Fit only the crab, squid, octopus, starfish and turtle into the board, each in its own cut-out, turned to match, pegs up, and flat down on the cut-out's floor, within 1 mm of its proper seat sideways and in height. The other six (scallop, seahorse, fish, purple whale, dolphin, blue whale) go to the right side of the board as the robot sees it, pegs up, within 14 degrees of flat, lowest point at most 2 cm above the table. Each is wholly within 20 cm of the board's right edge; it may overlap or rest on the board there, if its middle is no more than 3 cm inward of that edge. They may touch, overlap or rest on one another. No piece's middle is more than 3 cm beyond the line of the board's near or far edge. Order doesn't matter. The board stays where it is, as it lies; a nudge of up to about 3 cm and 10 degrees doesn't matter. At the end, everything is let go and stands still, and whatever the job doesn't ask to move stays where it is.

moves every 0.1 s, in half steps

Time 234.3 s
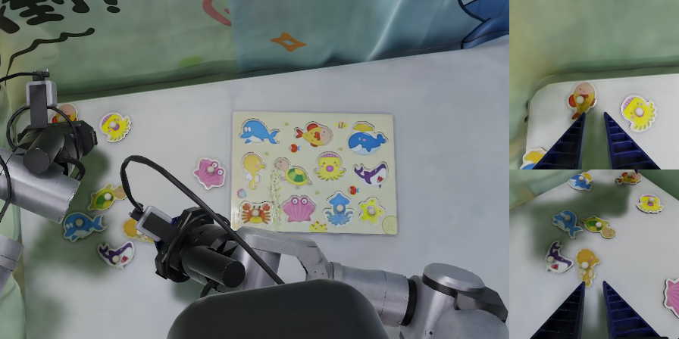C576 R456776291438572531545500589025e561719253 L416777340493578562599500510026e406706236

R446516498500474500500 L448514524498488498500
R472510500502488500500 L473510512500494500500
R492510497 L496506504
R494504496e497494512
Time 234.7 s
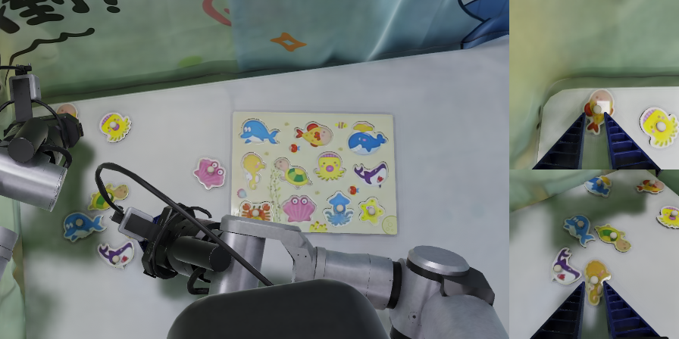C576 R450778291435572526537500593025e557717258 L411778343491578561599500514026e407706239

Re499494510
hold
hold
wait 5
R496512504 L500514504
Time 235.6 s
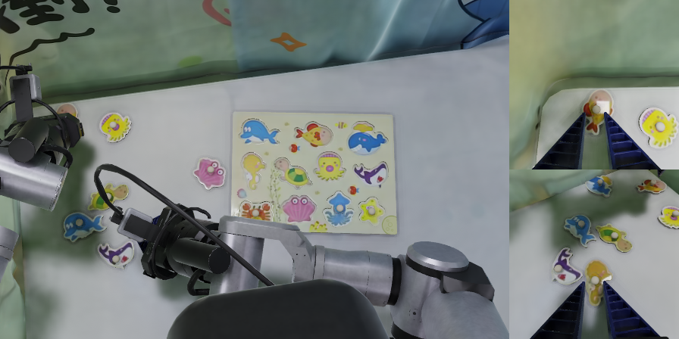C576 R450778291435572526537499593025e557717259 L411778343491578561599500514026e407706239

R492526505 L501526508
R494530504 L503528508
R496528504 L504526506
R498518504 L502518504
